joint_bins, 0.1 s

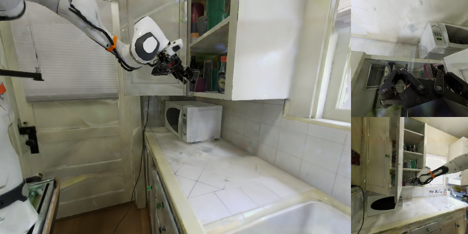R joints 5 -3 -4 -118 -8 163 13, 706 13 417, 73 -2 -68, 8 99 6, 75. Camera 209 -572 390, 56 80 -20, 82 -57 0

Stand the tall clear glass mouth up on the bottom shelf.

128 136 127 142 125 126 129 100
